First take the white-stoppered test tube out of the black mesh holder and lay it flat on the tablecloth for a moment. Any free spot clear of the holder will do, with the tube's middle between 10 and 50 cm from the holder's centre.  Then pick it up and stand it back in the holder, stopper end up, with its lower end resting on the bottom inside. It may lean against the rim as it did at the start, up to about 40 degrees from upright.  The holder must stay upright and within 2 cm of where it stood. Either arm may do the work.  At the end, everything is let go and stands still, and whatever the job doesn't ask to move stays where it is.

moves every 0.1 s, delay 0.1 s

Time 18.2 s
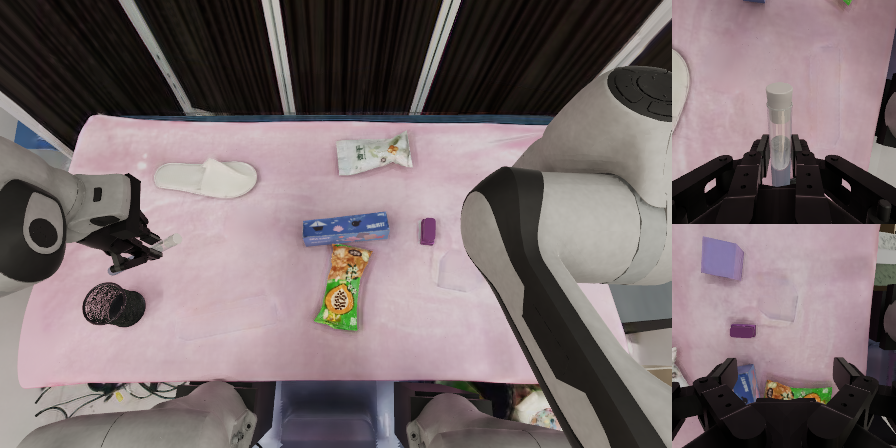C569 R562643297500600499496499400085e557556180 L417660297517599498520495402019e431554189

L519518528495495510490
L518521531495494512490
L520524535495494514490
L515519529495496511490
L515524529495496511490
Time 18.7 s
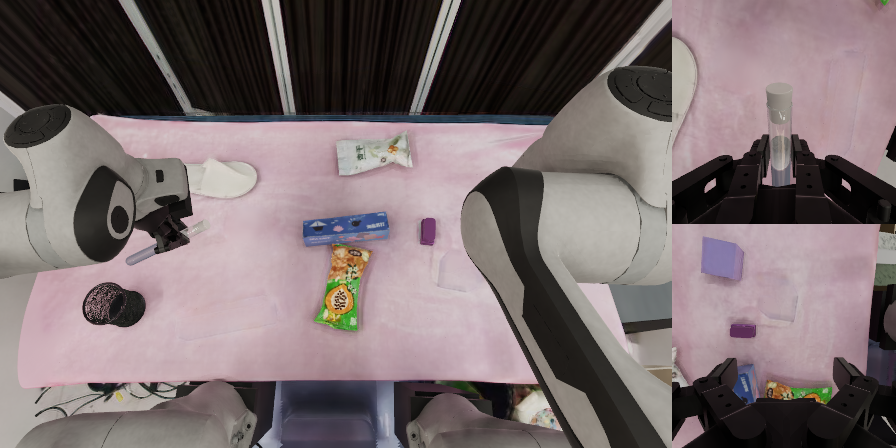C569 R562643297500600499496499400085e557556180 L425666306503600496528495404019e433551201

L513529530495495512490
L515534533495494513490
L512528527496495510490
L512533526496495510490
L510537525496495511490
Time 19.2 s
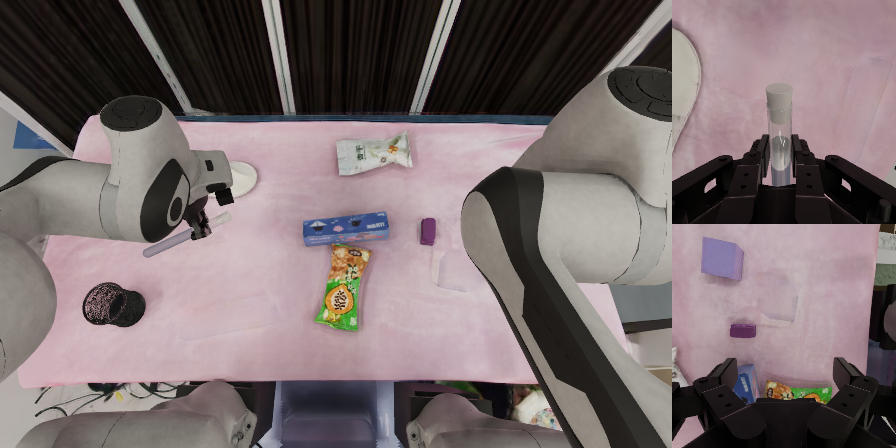C569 R562643297500600499496499400085e557556180 L431675313490599492535496406019e435549218

L510543526496494512490
L508534522496496509490
L507538521496496508490
L505539520496496508490
L504539518497496509490
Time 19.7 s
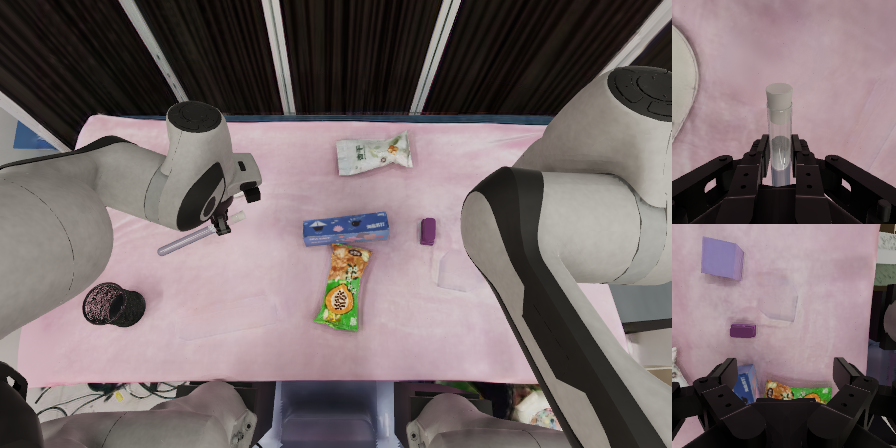C569 R562643297500600499496499400085e557556180 L434687318479597488541497409019e436550235

L505537516497496508490
L504533514498497506490
L503528513498498505490
L501523511499499504490
L500520510499499504490
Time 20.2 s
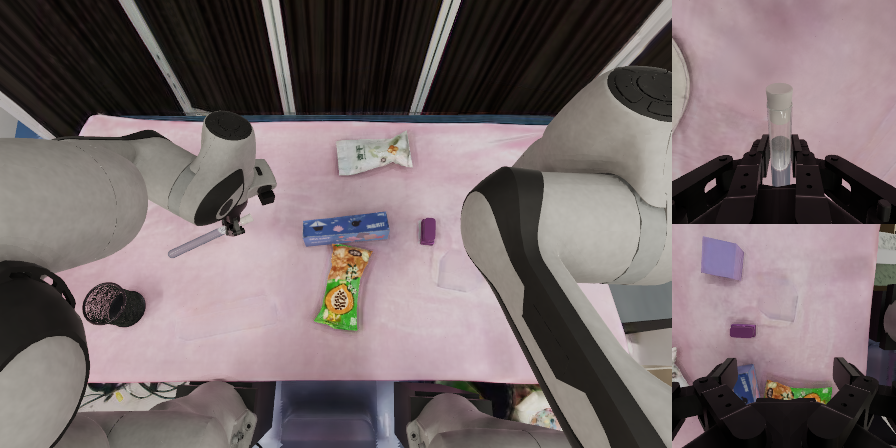C569 R562643297500600499496499400085e557556180 L436698320473595485545498411019e436554248

L499517509499499503490
L499516509499499503490
L499516509499500503490
L499516509499500503490
L498514508
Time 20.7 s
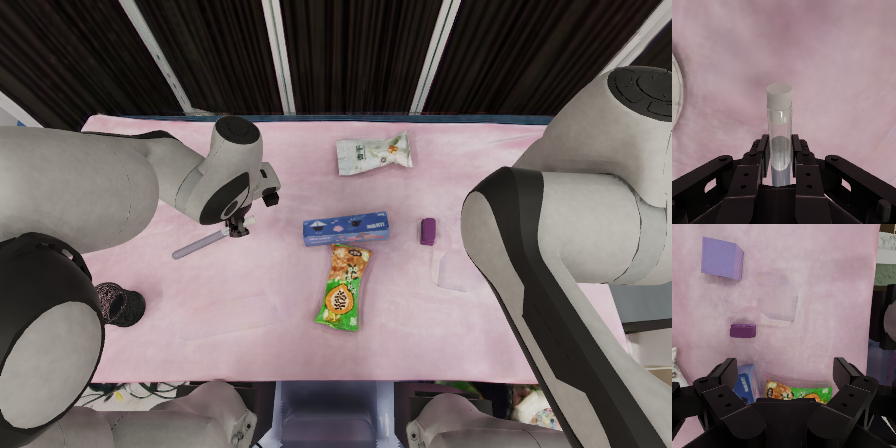C569 R562643297500600499496499400085e557556180 L436702321471594484546499411019e436556253

L498511508
L497508508
L497507508
L497506508
L497506507
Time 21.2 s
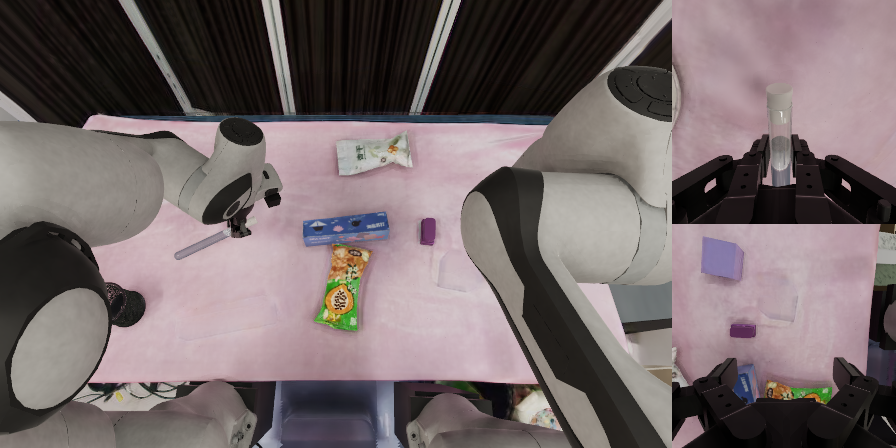C569 R562643297500600499496499400085e557556180 L437704321471594483546499411019e436557255

L497506506
L498504504
L499502502
hold
hold
